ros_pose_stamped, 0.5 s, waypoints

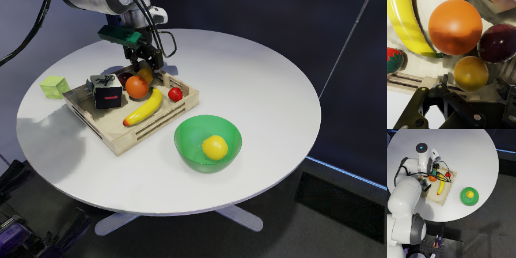R 732 59 41, 0 0 -100, -2 100 0, 79. Camera 246 -438 444, 60 38 -70, 54 -84 1
pose: {position: {x: 0.7318, y: 0.0593, z: 0.0406}, orientation: {x: -0.011, y: 1.000, z: -0.002, w: 0.002}}
gripper: {position: 0.0792}

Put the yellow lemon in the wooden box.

pose: {position: {x: 0.7187, y: 0.0540, z: 0.0956}, orientation: {x: -0.010, y: 1.000, z: -0.001, w: 0.005}}
gripper: {position: 0.0791}
